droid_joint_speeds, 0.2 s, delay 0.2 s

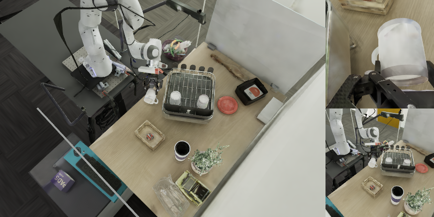R joints 63 15 -34 -150 -76 140 -8, 418 64 280, 43 -61 -67, -90 -37 -23, 67. Camera 999 -508 1687, -29 34 -90, 76 65 1

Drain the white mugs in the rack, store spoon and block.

[0.07, -0.03, -0.01, 0.76, 1.33, -0.47, -1.13, 0.70]
